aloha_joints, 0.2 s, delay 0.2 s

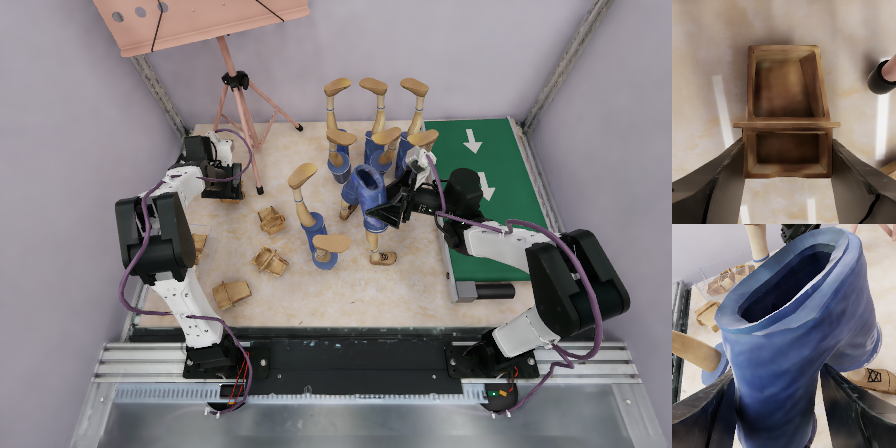R joints 20 90 40 50 -55 17, 316 -43 200, 27 96 1, 92 -25 -29, 59. L joints 8 112 78 -23 8 10, 455 357 49, 55 -5 -83, -8 -100 1, 56. Camera -117 19 860, 50 3 -87, 0 -100 -4
[0.148, 1.950, 1.354, -0.397, 0.139, 0.180, 0.60, 0.343, 1.569, 0.697, 0.876, -0.959, 0.294, 0.63]

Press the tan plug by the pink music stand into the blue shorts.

[0.017, 1.821, 1.335, -0.564, -0.349, -0.551, 0.17, 0.343, 1.569, 0.697, 0.876, -0.959, 0.294, 0.20]
